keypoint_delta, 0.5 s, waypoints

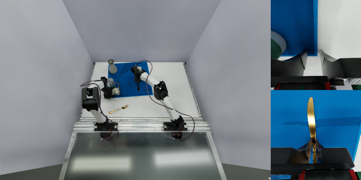R 21 953 672, -1 85 52, 100 0 3, 13. L -271 955 477, 27 96 2, 9 0 -100, 39. Camera 972, 0 86 50, 100 0 0

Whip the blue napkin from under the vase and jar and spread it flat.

R503501498512502496487502496 L502507495500499493499501502
